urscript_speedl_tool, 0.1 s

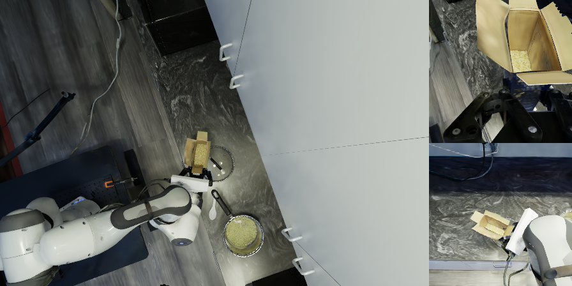R -64 1221 -15, 12 67 74, 99 -2 -14, 44. Camera 1404, 0 100 6, 100 0 0

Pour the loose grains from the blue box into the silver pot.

speedl(in_tool([-0.099, -0.095, 0.202, -0.09, 0.19, 0.07]), a=5)
rq_move(245)
